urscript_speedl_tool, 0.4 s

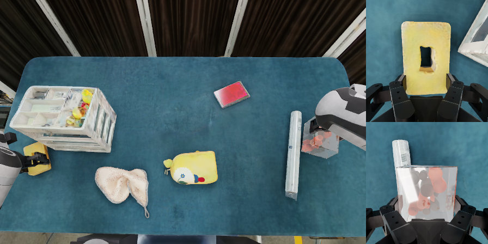R 464 726 228, -1 100 1, 96 1 -27, 78. L -524 814 141, 7 99 10, 92 -11 39, 58. Camera 841, -1 94 35, 100 1 0

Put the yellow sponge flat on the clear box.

speedl(in_tool([0.000, -0.003, -0.002, 0.00, 0.00, 0.00]), a=5) # right
rq_move(140) # right
speedl(in_tool([0.000, 0.000, 0.000, 0.00, 0.00, 0.00]), a=5) # left
rq_move(199) # left
